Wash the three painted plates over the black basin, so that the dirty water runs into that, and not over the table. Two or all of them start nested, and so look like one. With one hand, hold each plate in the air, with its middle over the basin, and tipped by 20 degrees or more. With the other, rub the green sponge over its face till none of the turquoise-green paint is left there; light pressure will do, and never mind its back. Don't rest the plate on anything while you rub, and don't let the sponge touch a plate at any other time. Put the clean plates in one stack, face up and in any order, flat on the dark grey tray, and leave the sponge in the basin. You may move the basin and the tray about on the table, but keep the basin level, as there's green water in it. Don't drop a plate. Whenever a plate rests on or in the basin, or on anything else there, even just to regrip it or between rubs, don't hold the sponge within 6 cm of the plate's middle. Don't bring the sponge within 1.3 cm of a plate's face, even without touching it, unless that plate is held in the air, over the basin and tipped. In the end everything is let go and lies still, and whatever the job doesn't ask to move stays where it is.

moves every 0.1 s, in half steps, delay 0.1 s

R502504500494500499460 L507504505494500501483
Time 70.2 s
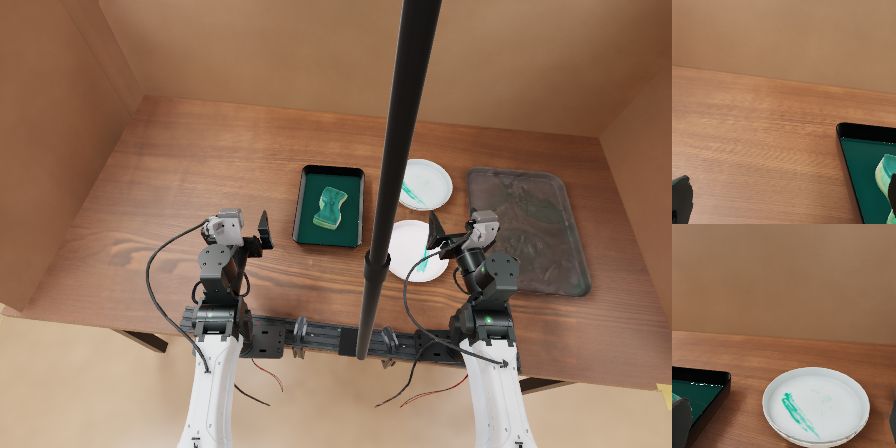C559 R571664355485500599599506515095 L455671357503512599599489498095

R502510500490502497460 L513508508488502502483
R506514501479504495476 L527512518478502503491
R510510501472506490494 L534502526475500506500
R514502500468508488500 L541496533469498506500
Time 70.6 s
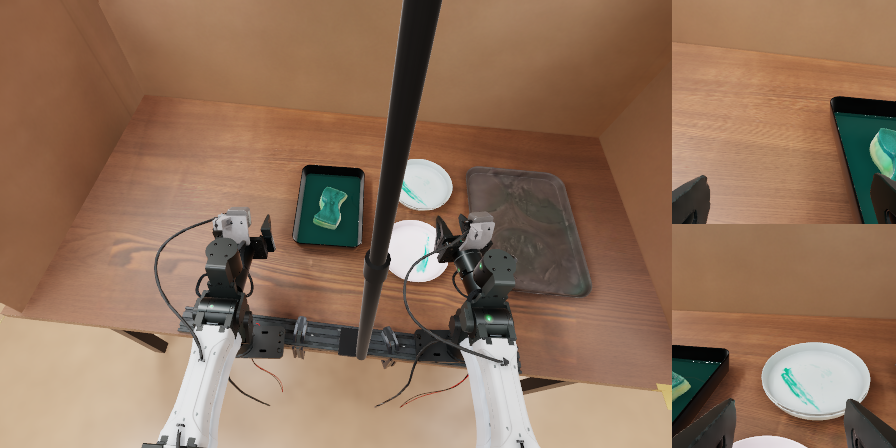C559 R572672355485517597599508514050 L461678359509528595599491494078

R514494502469510484500 L538494537467494507500
R516494502469510484500 L536492541467494507500
R517496504467510482500 L538492543468494504500
R517498506467510482500 L542498543466496505500
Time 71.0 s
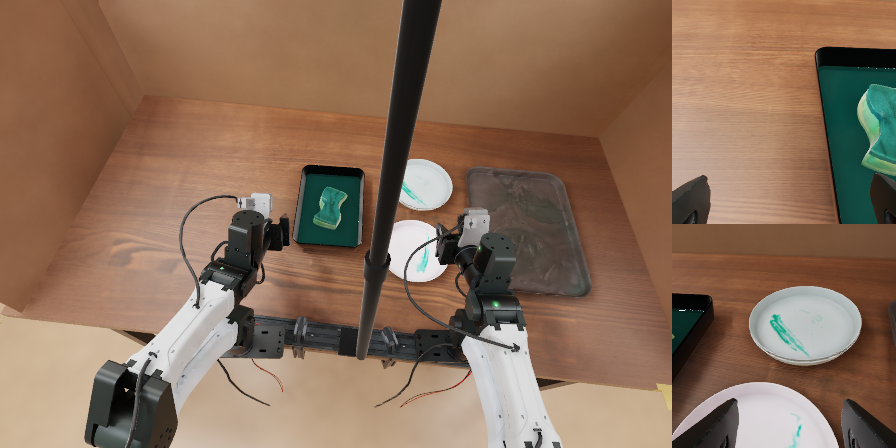C559 R574678353490542590600505508050 L469683364508553584600495493078

R515498508467508482500 L547500544466496503500
R517500508468508484500 L551496545466498503500
R518500510468508484500 L555496549468498500500
R516500510468508484500 L557498549468500500500
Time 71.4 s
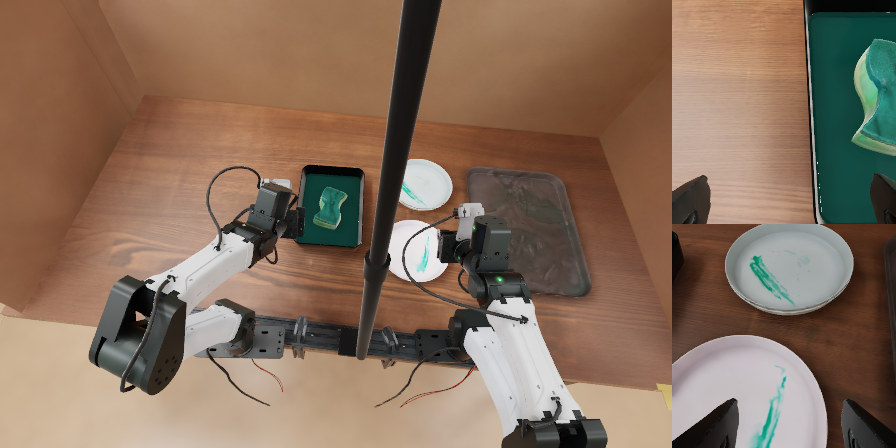C559 R576684352497565576600500504050 L476689369505575566600500493078

R514500512467508482500 L561502548466500501500
R514500514467508482500 L565504545464502499500
R516500516468508484500 L569506547463504497500
R516502516468510486500 L571508547463504495500
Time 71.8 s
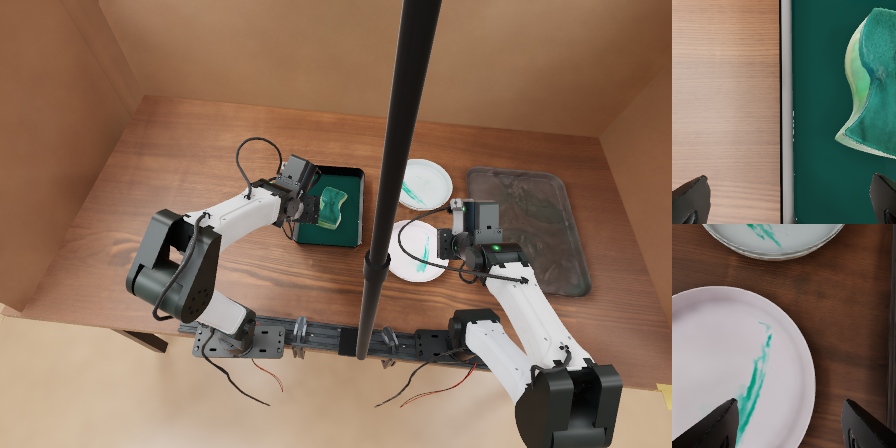C559 R578690351504584555600493502050 L484693375501590544600503492078

R514504516468510486500 L573510546463504495500
R513504518470510486500 L575512544463504495500
R511504521472508486500 L573510542465504497500
R509496521482508488500 L559504532477504495500
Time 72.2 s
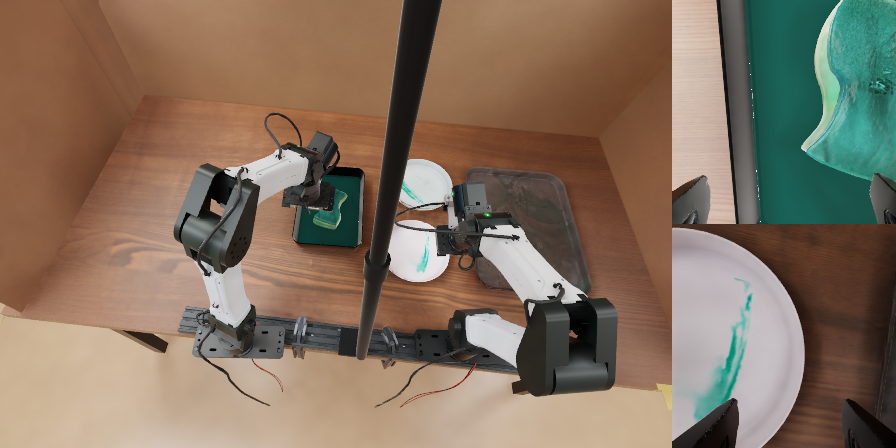C559 R580696350512594531599487501050 L493697381498598519599505489078

R507494521486506490500 L553504529483502494500
R507494521487506492500 L546502524483502494500
R507496521487506492500 L544506524481502497500
R505494520489504491500 L539506521485502496500
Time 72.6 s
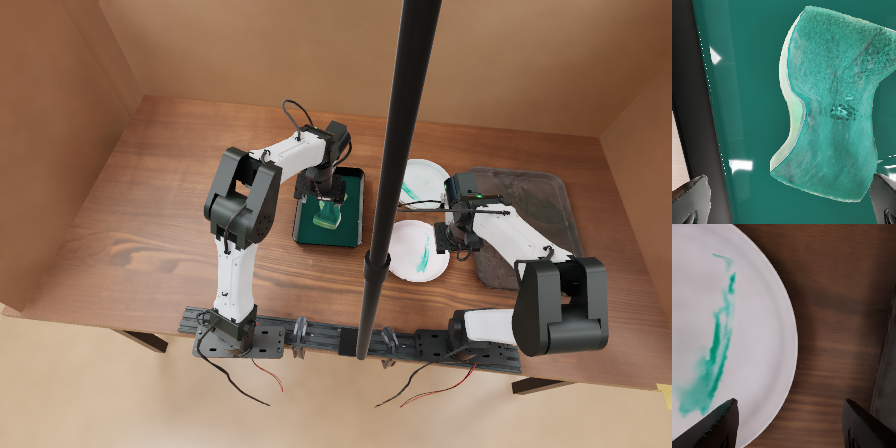C559 R581698350516597517599484501050 L498699384497600508599504488078

R505494520489504491500 L535504517489502495500
R505496522489504491500 L530500514491502495500
R505500522487504492500 L528500512491502495500
R505498520489504491500 L526500511493502495500
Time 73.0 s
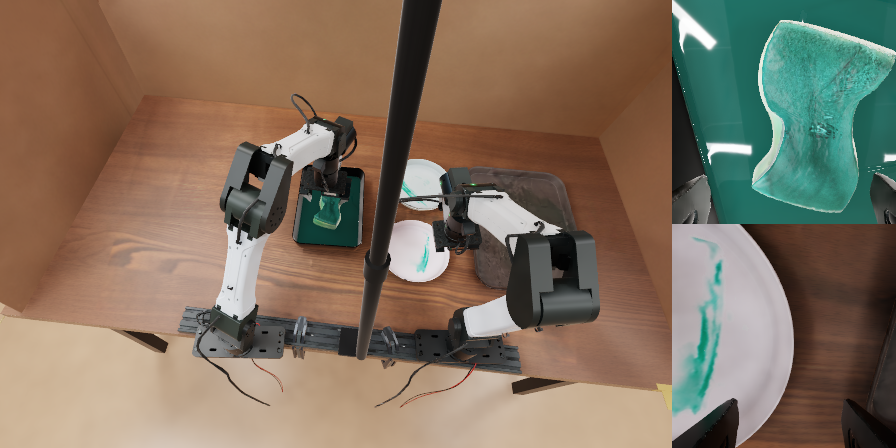C559 R581700350518598506598482501050 L501700386497600501599503487078

R505498520491504491500 L521500509
R505496522493504491500 L517498506
R503494522497502492500 L515498506
R501490522 L513498504
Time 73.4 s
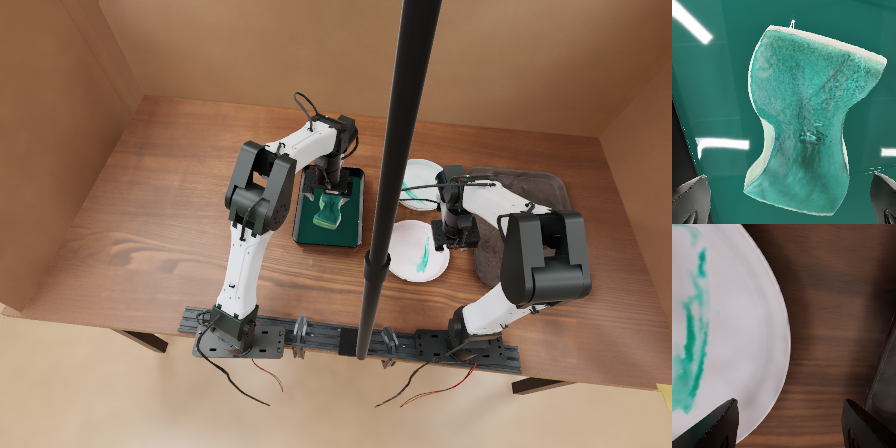C559 R582702350521598497598479501050 L502700387498600499599502487078

R501486520505500495500 L513498504
R499486520506500497500 L510498503
R499488518506500497500 L508500501
R499486520506500497500
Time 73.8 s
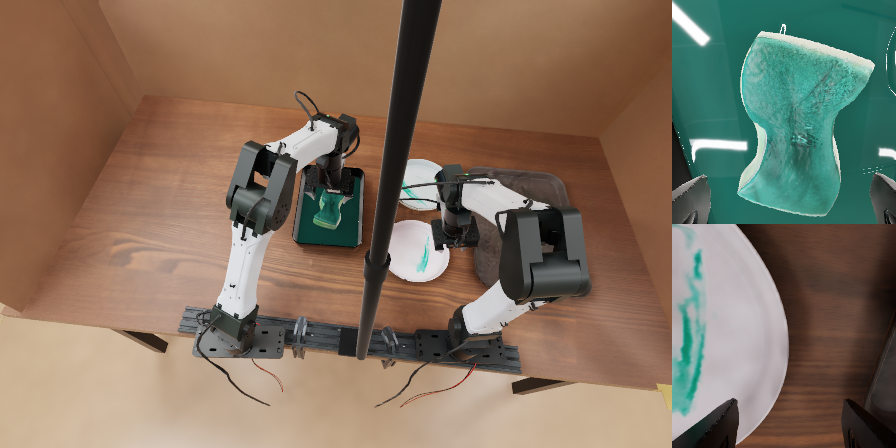C559 R582702351521598497598479501050 L504700387499600499599500487078

R500490514
R501494508
hold
hold
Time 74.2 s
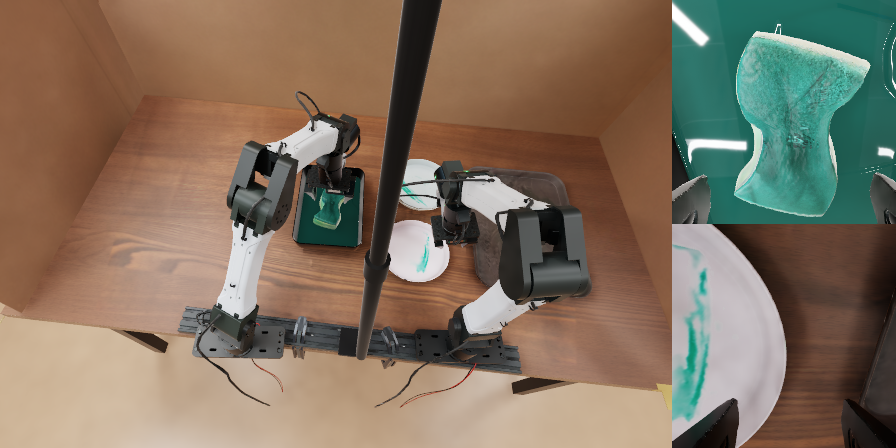C559 R582700352522598499598478500050 L504700387500600499599500487078

hold
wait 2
R499506496500508500500 L503514504
R501510490500518500500 L507528507500502502500
R500516484500530500500 L506548503
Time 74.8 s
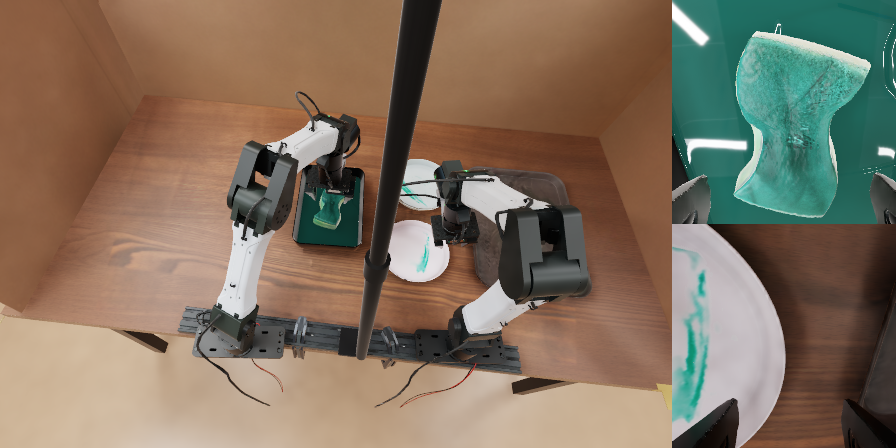C559 R582701353522597499597478497050 L504701387499600498599501487078

R501522476500538500500 L507562505
R502528469498544500500 L500560500
R502534459496546501500 L490562487
R501544462494538501500 L488548484495502505500
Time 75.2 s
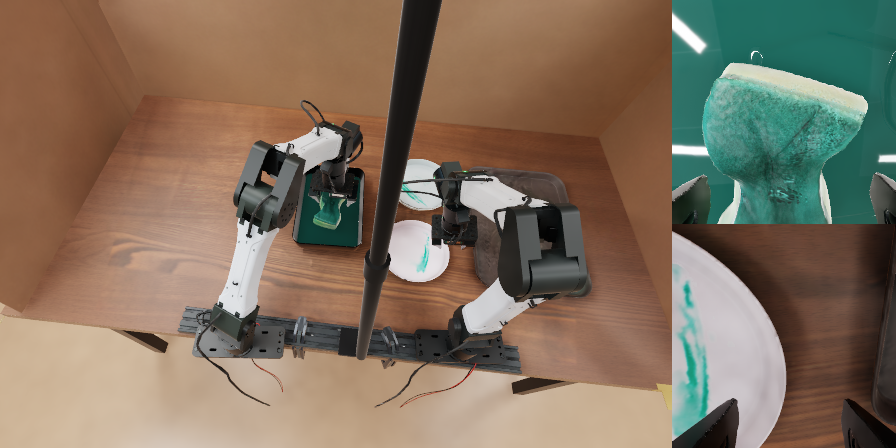C559 R582702351523597496595477479050 L506709390500600501599500486078

R502548467496528501500 L488530484495502505500
R500546474496518503500 L488518488
R500538474494512503500 L488514490
R501534476494508503500 L490514489
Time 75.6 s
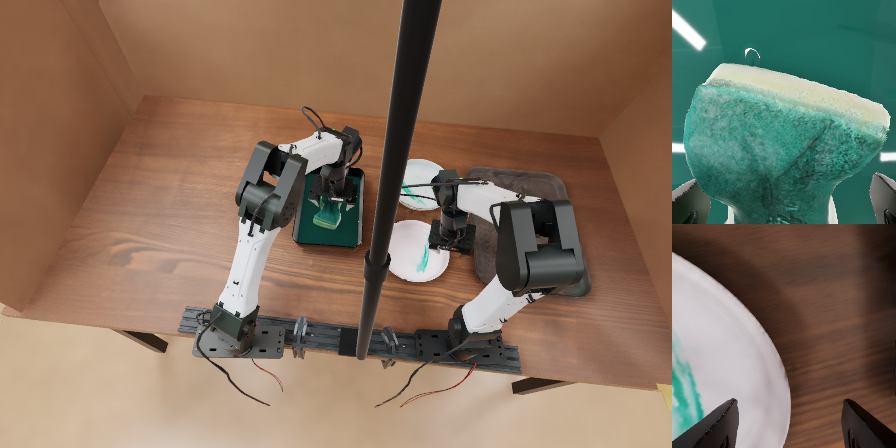C559 R582707349523597494592476469050 L506711389500600500599500486078

R501532478494506503500 L488514490
R501532476494504503500 L490512489
R501534476494502503500 L493508493
R501532476494502503500 L496504499
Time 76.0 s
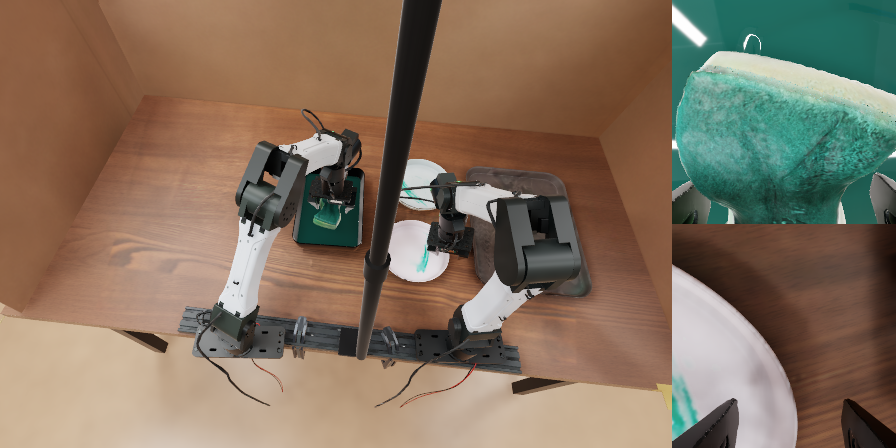C559 R582710350523597494592477468050 L505713387499600498599501485078

R501526476492502503500
R501520476492502503500
R501516478494502503500
R501514480496502503500
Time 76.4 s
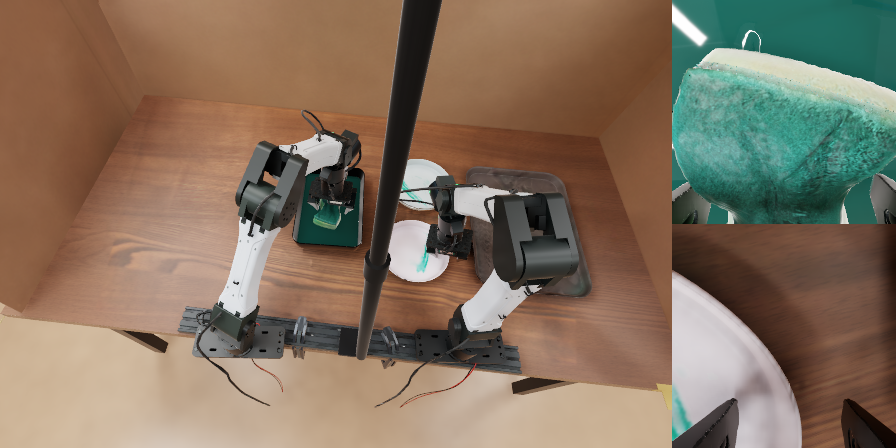C559 R582712349523597493592476468050 L505713387499600498599501485078

R499514480496502503500
R500510484
R500510484
R500510484
R500508484496502503492 L500500500502498500492
R500506484496502503492 L500504500500498500492
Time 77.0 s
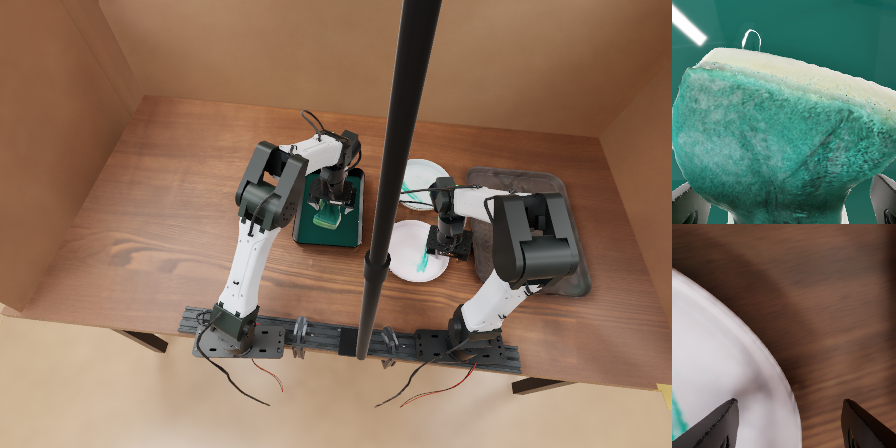C559 R582713349522597493592477468046 L505713387499600498599501485074

R502504484496502503460 L500500500500498500460
R502504484496502501460 L500498502500500500460
R500502488498502502479 L500498502500500500460
R503502490498502500489 L500498500500500500460
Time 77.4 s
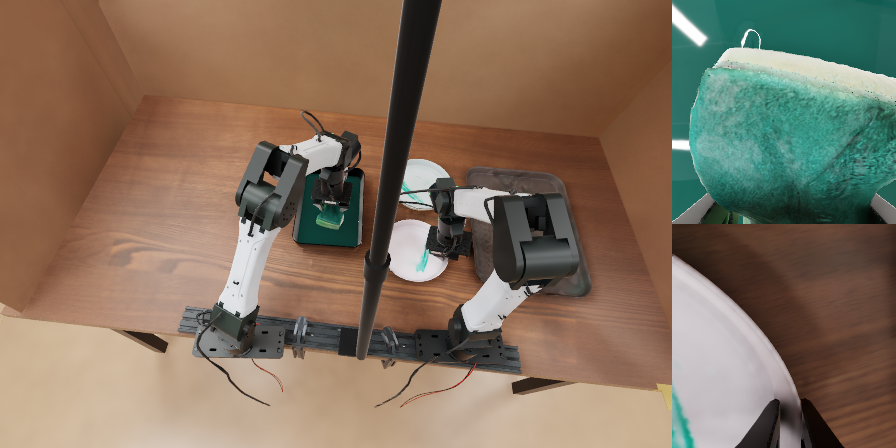C559 R582713348521597493592477468011 L505713387499600498599501485049

R505502489498502500489 L502498500500500500460
R503502490498502500489 L502498500500500500460
R503494492 L500498502
R503484494
R502460500501500506490
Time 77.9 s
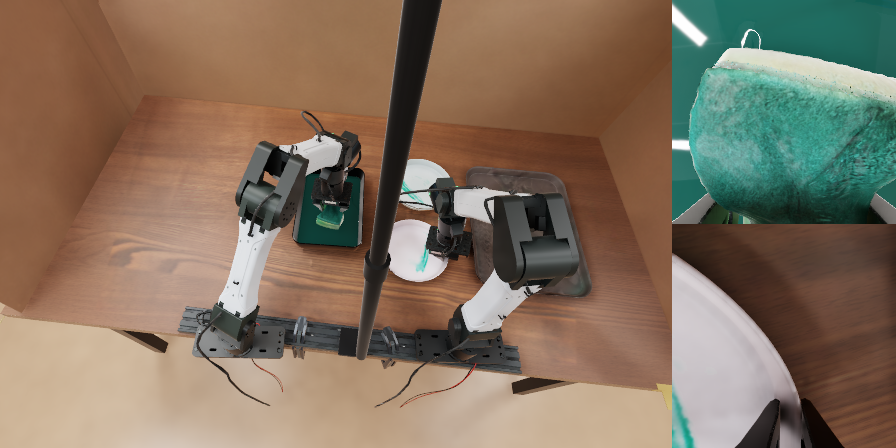C559 R581713348521598492592478468011 L505713387499600498599501485049

R503438506503500510490
R504420516511500521490 L503486504504500497490
R503412522518498530491 L503474504508500497490
R497410525523498537493 L498442502515502494490
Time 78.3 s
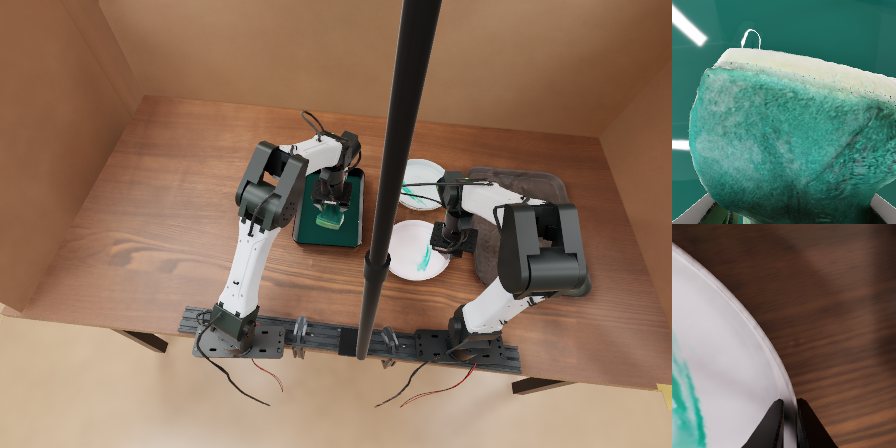C559 R582703346511599491593486465006 L505713387499600498599501485049

R491410525526494541495 L496410501523504493490
R474424532527492537500 L484386498529506490490
R457436538528490530500 L478376499533506489490
R449446537528490526500 L471394494527508492490
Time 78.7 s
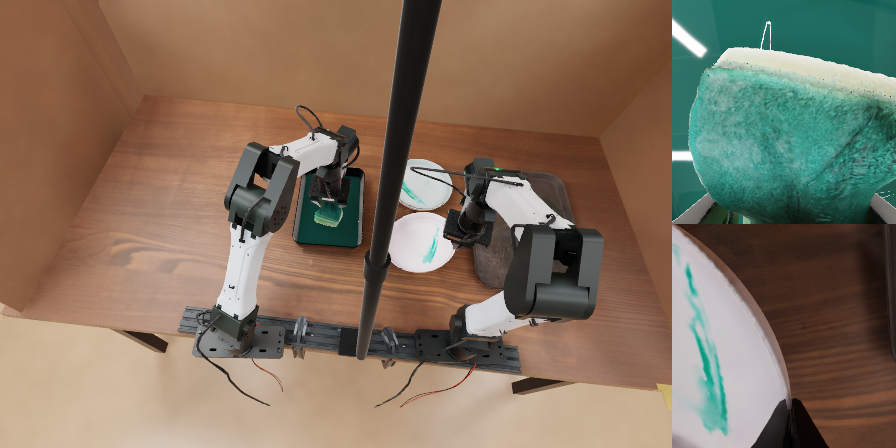C559 R580693349495600501593505464002 L504702386503600508599498483049

R439452541529490518500 L462408489523506495490
R425458545532490514498 L450416487523506495490
R418460552536492511498 L441414484523504495490
R441466537525498509498 L454426490522504495490
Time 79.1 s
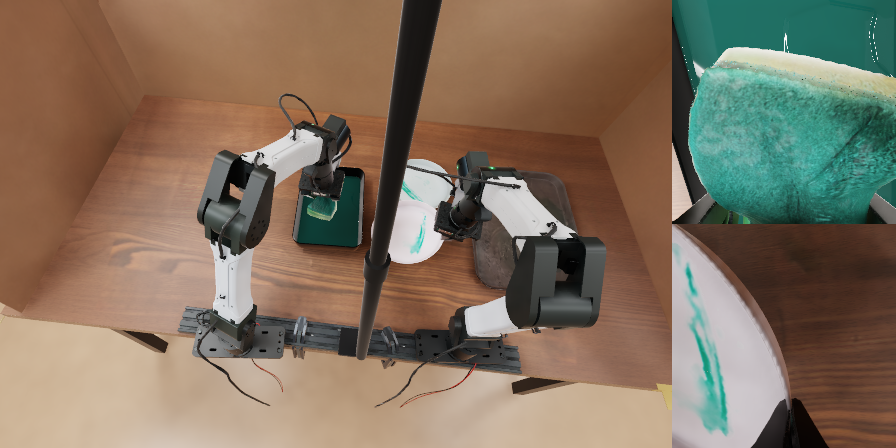C559 R571689355489599514595514472002 L498690383506598517598497480049

R442470530523500509498 L456426490522506495490
R435472537525500507498 L453430484520506497490
R425472541529498506498 L445420479522506495490
R447476526521500505498 L455432484520504495490
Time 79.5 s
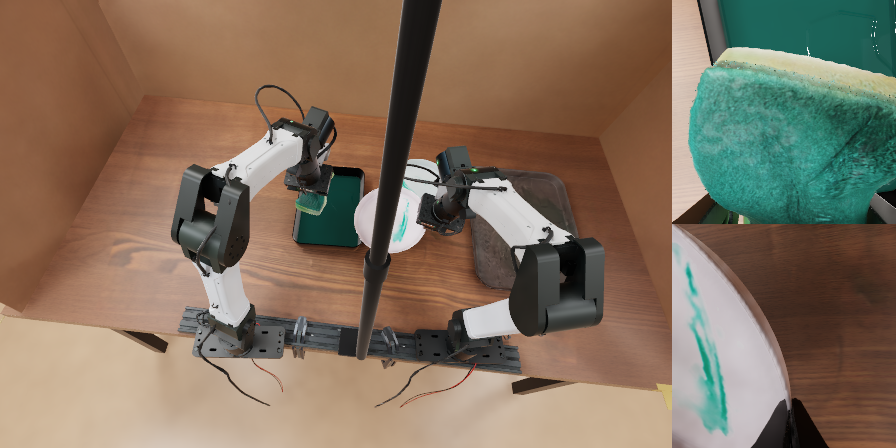C559 R559687361485596525595521477002 L491680381509596526597497478049

R449480527523502503498 L467440482518506496490
R442482534527502502498 L477452479518506496490
R430486536527500502498 L479452477518506496490
R432496532524500501498 L500462484521506493490
